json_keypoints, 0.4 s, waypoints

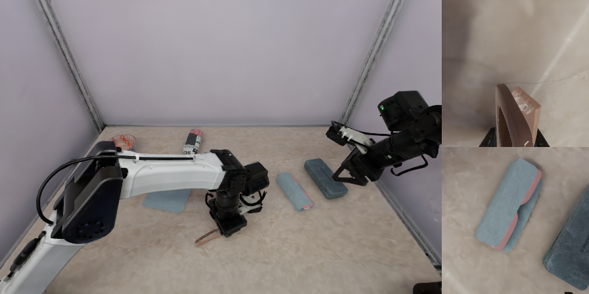R 296 -316 172, 35 37 -86, 71 -70 -1, 59. L 219 -10 16, 0 1 -100, -90 -44 0, 28. Camera -87 3 579, 76 0 -64, 0 -100 0
{"right": {"points": [254.2, -360.0, 275.9, 268.1, -288.3, 172.8, 324.7, -344.1, 172.2]}, "left": {"points": [219.2, -11.2, 136.2, 197.5, -20.1, 16.1, 240.3, 0.6, 16.2]}}

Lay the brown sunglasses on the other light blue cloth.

{"right": {"points": [254.2, -360.1, 275.9, 268.1, -288.3, 172.7, 324.7, -344.2, 172.2]}, "left": {"points": [219.3, -11.6, 134.6, 199.3, -19.3, 14.5, 238.3, -0.4, 14.6]}}
